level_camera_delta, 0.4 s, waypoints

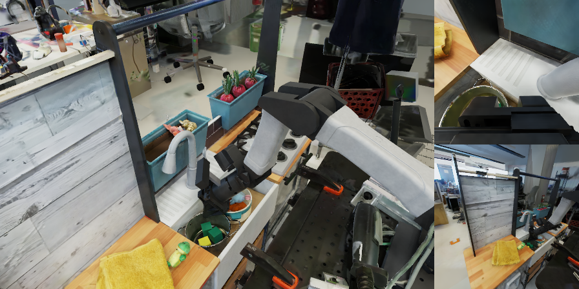R -31 714 580, -74 67 1, 1 0 100, 9. Camera 777, 0 61 79, 100 0 0

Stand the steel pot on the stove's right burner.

R500464503493504502491
